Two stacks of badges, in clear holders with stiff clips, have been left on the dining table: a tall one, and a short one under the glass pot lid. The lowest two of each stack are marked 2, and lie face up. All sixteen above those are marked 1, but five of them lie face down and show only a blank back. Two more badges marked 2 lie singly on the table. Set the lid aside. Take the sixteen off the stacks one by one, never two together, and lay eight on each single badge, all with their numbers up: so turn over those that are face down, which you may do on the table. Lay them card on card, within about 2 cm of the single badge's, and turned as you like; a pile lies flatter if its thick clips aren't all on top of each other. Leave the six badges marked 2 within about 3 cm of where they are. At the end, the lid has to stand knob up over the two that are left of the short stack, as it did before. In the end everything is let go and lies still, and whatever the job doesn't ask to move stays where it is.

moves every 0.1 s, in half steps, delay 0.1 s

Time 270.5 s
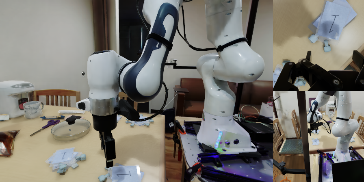C514 R476588354499600500539500408088e551439381

hold
hold
R492518497502492500460
R487536493504484500460
R475562488508472501460
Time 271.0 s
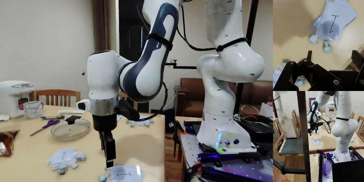C514 R475589354500600501541501409076e549440380

R467586483512464501460
R465586485508468503467
R467580485506474504476
R473564490500484504486
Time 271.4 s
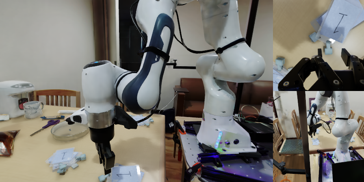C514 R473598353500600508553507416038e543444377

R479550492498488504495
R483534493498492504500
R484522495496494504500
R487516493496494506500
